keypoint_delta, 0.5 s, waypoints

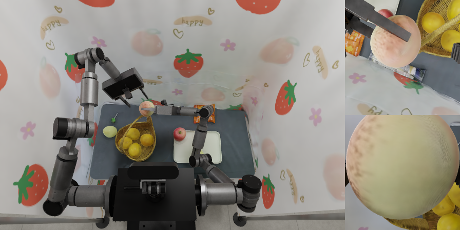R -112 956 527, -91 33 24, 40 81 42, 74. L -152 862 520, 36 93 -9, -90 32 -29, 92. Camera 1296, 2 89 46, 100 -2 0

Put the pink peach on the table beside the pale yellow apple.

R492496500502498502494491498 L500500500496501499504499501
